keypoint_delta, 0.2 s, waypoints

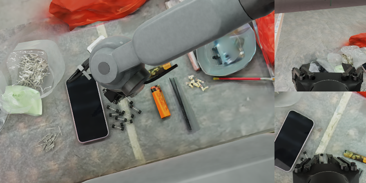R -31 1072 205, 0 100 0, 72 0 69, 20. L -386 872 83, 0 60 80, 100 -2 1, 89. Camera 1092, 0 98 19, 100 0 0

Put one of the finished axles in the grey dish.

R499507498516500513487500486
